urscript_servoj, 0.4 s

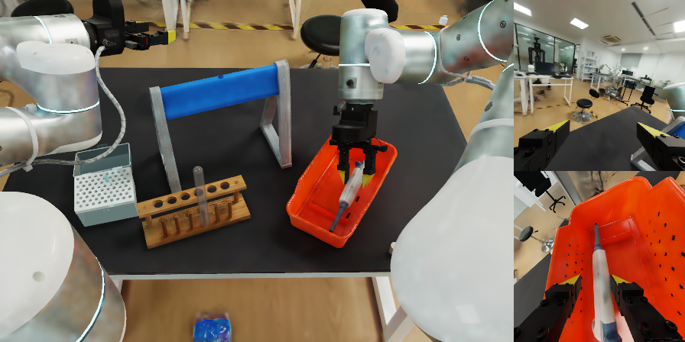R joints -125 38 -32 81 -36 12 -37, 675 -237 52, -61 1 -79, 53 74 -40, 46. L joints 85 68 23 110 -1 89 0, 921 215 293, 66 -68 -32, -65 -73 20, 90. Camera 58 23 856, 63 -3 -78, -3 -100 2
servoj([-2.1776, 0.6615, -0.5517, 1.4107, -0.6201, 0.2070, -0.6489]) # right
rq_move(126) # right
servoj([1.4901, 1.1885, 0.4046, 1.9120, -0.0118, 1.5456, 0.0023]) # left
rq_move(0) # left

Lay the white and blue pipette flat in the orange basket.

servoj([-2.1897, 0.6709, -0.5293, 1.4027, -0.6206, 0.1809, -0.6502]) # right
rq_move(124) # right
